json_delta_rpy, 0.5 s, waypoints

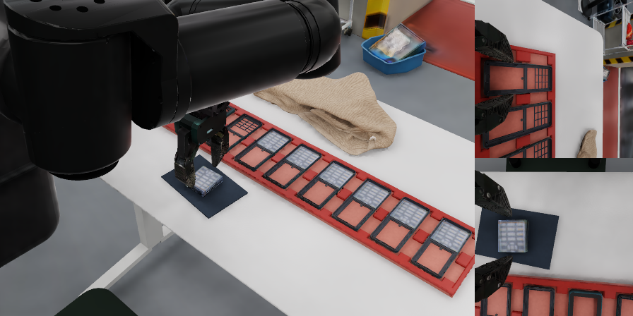R 347 0 23, 0 0 -100, 100 7 0, 67. L 464 374 16, 71 1 -71, 1 -100 0, 54. Camera -182 -559 763, 55 49 -67, 67 -75 0

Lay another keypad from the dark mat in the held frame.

{"right": {"position": {"x": -0.4, "y": 0.4, "z": -0.4}}, "left": {"position": {"x": -6.0, "y": -8.7, "z": 27.0}, "rotation": {"roll": 1.0, "pitch": 2.2, "yaw": -4.1}, "grip": 0.43}}
